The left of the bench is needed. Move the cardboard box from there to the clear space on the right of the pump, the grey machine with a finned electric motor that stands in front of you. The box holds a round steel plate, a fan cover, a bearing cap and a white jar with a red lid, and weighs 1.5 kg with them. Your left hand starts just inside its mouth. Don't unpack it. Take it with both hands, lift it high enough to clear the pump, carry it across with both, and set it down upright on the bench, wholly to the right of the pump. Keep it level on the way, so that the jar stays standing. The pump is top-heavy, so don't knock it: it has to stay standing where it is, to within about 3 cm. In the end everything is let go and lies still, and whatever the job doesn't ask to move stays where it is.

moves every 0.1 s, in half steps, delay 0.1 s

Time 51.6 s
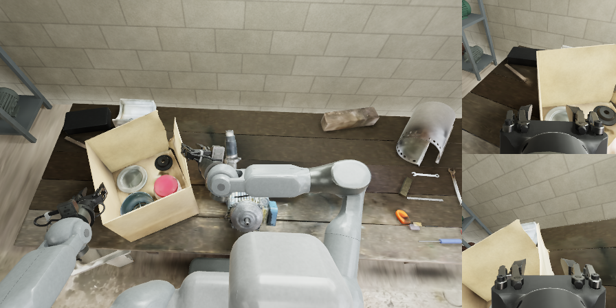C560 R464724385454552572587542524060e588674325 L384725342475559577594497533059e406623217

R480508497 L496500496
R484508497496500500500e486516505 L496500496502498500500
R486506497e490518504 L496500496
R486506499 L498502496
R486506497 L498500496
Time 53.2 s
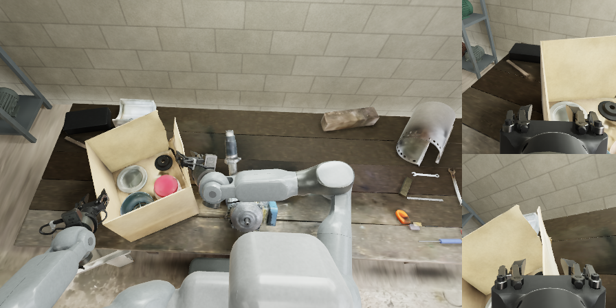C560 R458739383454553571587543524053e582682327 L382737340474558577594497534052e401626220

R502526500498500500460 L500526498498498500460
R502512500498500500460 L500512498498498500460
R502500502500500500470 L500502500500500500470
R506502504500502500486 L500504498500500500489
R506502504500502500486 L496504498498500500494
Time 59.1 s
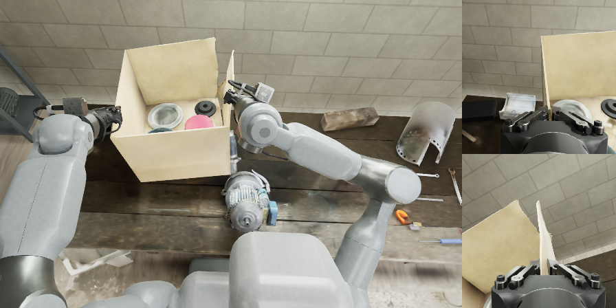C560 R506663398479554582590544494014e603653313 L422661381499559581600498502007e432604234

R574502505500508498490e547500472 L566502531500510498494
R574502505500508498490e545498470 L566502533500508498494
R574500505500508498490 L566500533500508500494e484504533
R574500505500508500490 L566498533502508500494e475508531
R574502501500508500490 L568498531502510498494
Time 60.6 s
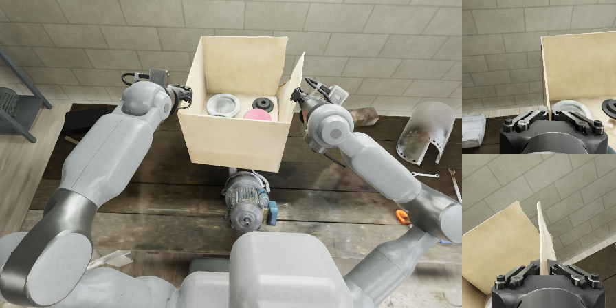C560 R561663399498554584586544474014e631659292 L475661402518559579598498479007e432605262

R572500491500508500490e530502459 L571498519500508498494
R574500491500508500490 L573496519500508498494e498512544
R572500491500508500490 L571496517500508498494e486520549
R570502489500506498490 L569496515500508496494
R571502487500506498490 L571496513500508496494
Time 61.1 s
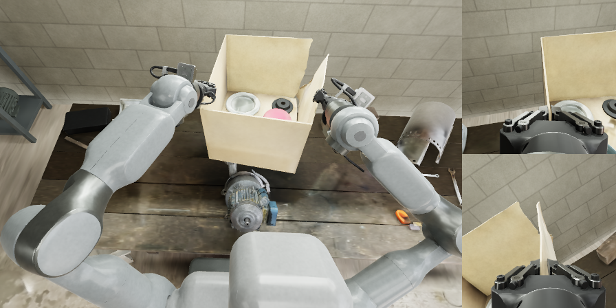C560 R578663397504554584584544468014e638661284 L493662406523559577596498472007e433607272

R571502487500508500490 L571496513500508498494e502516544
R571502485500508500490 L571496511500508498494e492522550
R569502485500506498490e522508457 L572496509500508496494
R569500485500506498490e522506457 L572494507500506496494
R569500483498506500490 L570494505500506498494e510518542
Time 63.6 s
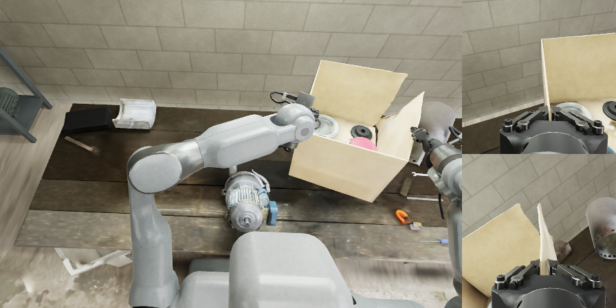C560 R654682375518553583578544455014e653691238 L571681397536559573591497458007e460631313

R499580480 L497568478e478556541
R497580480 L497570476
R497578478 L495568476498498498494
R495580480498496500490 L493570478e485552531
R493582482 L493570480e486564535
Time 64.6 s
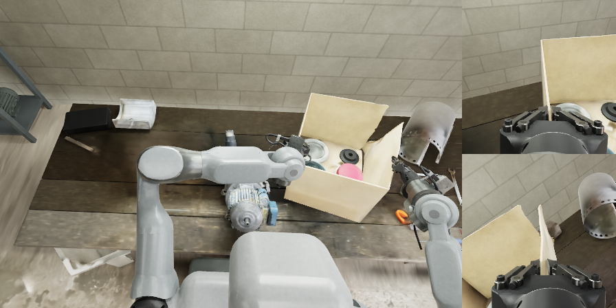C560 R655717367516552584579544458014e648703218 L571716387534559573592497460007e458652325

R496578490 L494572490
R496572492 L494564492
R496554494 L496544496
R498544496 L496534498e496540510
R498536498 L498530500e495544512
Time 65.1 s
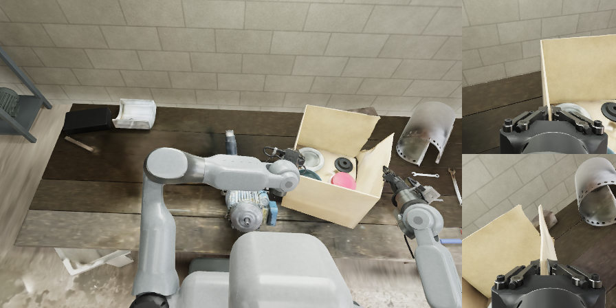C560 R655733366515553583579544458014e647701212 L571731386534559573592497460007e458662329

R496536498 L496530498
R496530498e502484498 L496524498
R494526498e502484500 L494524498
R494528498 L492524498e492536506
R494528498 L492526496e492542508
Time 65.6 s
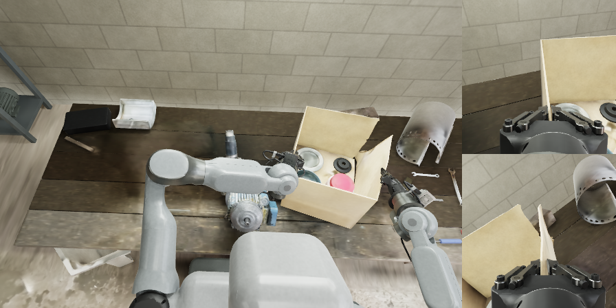C560 R655737366516552584579544458013e647700211 L571735386534558574592497460007e458668331

R492530496 L492528496
R492530496 L492526496
R490530496 L492524498
R492524496 L492520498e494528504
R492520496 L494514496e494526504
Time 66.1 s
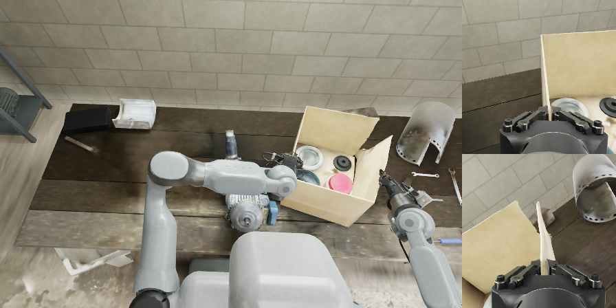C560 R655739366516552584579544458012e647700211 L571738386534558574592497460007e457673331

R492518496 L494514496
R492518496 L494514496
R492518496 L494512494
R492518494 L494512494
R494518496 L494512496
R494518496 L494512496
R494518496 L494512496
R494518494 L494512496
R494518494 L494512496
R494518496 L494512496
R492518496 L494512496
R494518494 L494512496
R494518494496498502523 L494512496498498502528
R494518496496498502523 L494512496498498502528
R492518496496498500519 L496508496498500502523
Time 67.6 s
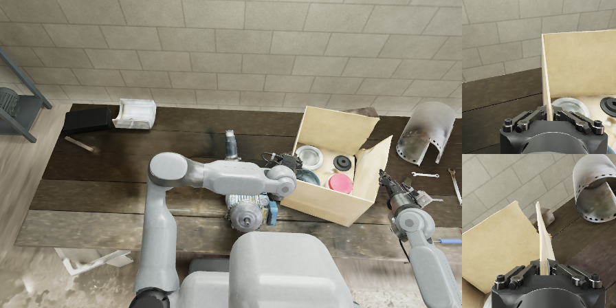C560 R656740366516552584579544458021e647700211 L571739386534558574592497461019e457676332

R486508499496498500506 L502498498500500500507
R490502500 L502498498
R494498502 L504498498
L502498498
hold
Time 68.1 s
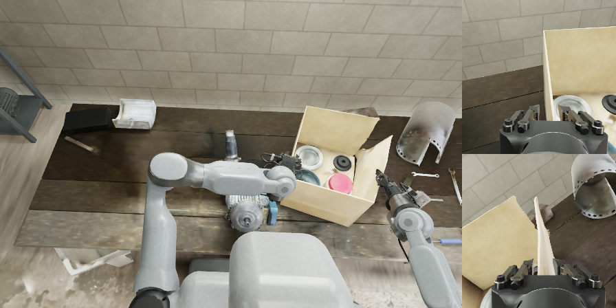C560 R655742366515554583579543457033e647699211 L570740386533559574592497461033e457676332

R498480496500500500527 L500478496500500500527
R498460492500500500527 L498458492500500500527
R499432480502500500519 L493432482502502500519
R499416470502500500505 L485420475502500500505
R498410458 L482416463
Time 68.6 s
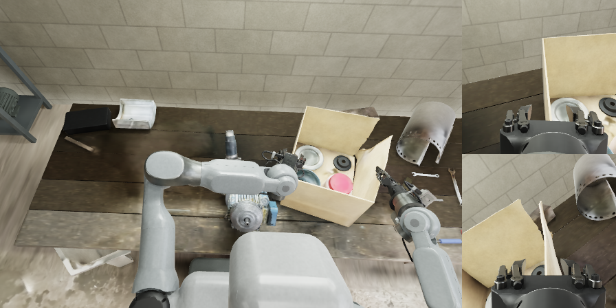C560 R654732362514555582580543458059e646700209 L569729383533559574592497461059e455671331

R496412452 L482420453
R498432454e484496463 L482438457
R498448460e484486463 L486454463
R501482474 L491478480
R503496488 L496492492e494482494
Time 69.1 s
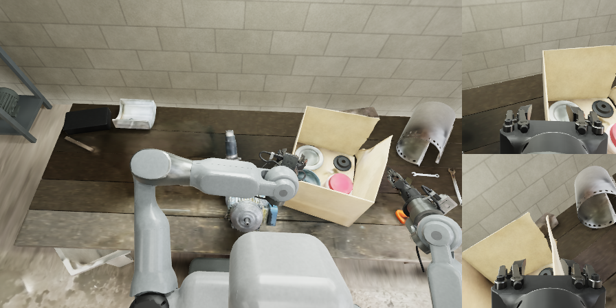C560 R652717353515553583580543458059e643701203 L565715373533558574592497460060e450663329

R504502496 L496500500e496486496
hold
hold
hold
hold
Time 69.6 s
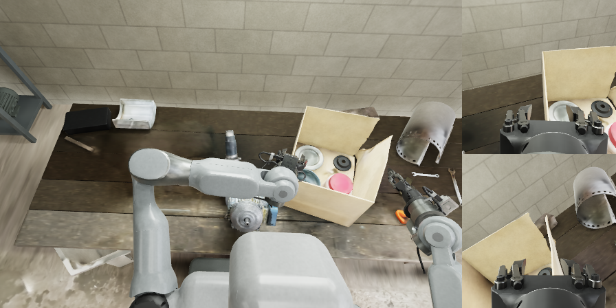C560 R652717352515554583580543458059e643701202 L565715373533558574592497461060e450661328

hold
hold
hold
hold
hold
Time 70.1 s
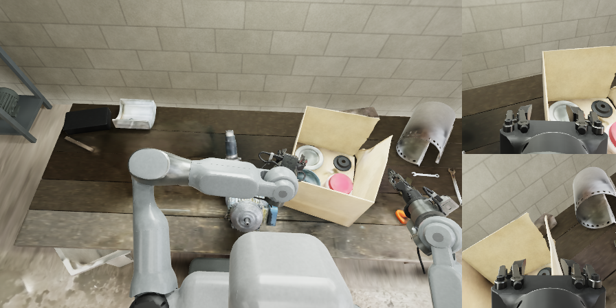C560 R652717352515554583580543458059e643701202 L565715373533558574592497461060e450661328

hold
hold
hold
hold
hold
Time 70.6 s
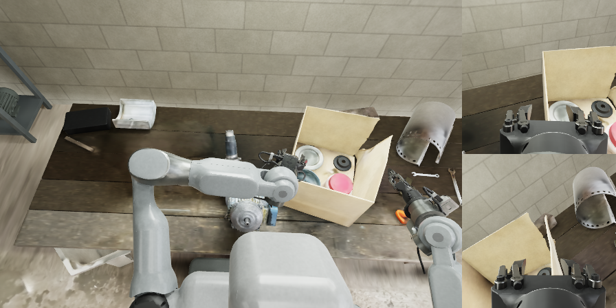C560 R652717352515554583580543458059e643701202 L565715373533558574592497461060e450661328

done
